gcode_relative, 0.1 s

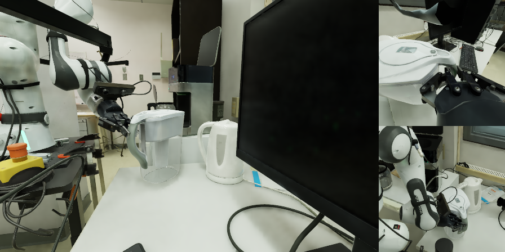R 368 -256 95, 47 -77 -43, -84 -55 6, 27. Camera 364 -817 221, 34 92 -19, 94 -34 0

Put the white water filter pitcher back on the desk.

G91 G1 X-0.1 Y0.2 Z-3.6 A0.0 B0.0 C0.0 S0.0
